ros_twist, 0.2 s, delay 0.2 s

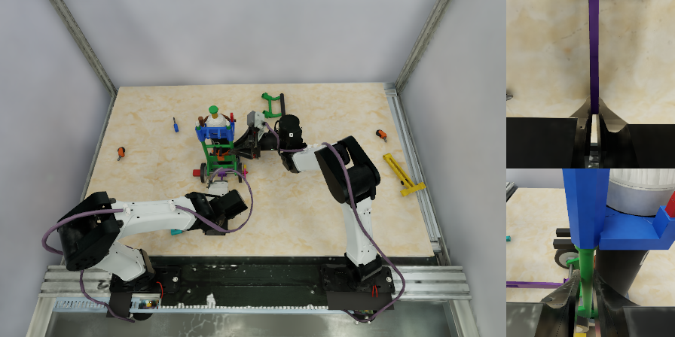R 373 56 136, 1 100 1, 100 -1 1, 12. L 153 96 17, 38 -1 -92, -1 -100 0, 5. Camera -158 -46 946, 49 4 -87, 1 -100 -4

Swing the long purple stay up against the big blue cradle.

right_twist: {linear: {x: 0.000, y: 0.000, z: 0.000}, angular: {x: 0.00, y: 0.00, z: 0.00}}
right_gripper: {position: 0.000}
left_twist: {linear: {x: 0.001, y: 0.008, z: 0.086}, angular: {x: 0.04, y: -0.18, z: 0.01}}
left_gripper: {position: 0.000}
